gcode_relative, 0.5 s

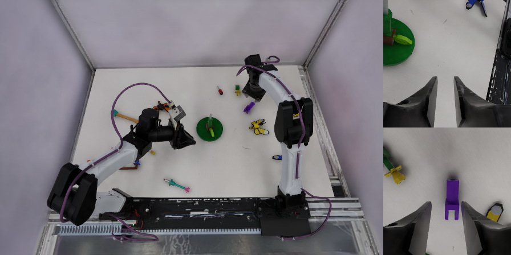R 492 -244 74, 38 -25 -89, -60 -80 -4, 41. L 239 39 159, 22 -92 -33, -84 -35 41, 21. Camera -150 17 968, 48 2 -88, -1 -100 -3

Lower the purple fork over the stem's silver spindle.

T1 G91 G1 X4.0 Y-2.2 Z-5.5 A-0.3 B0.3 C-0.3 S41.4
T2 G91 G1 X0.0 Y0.0 Z0.0 A0.0 B0.0 C0.0 S20.2
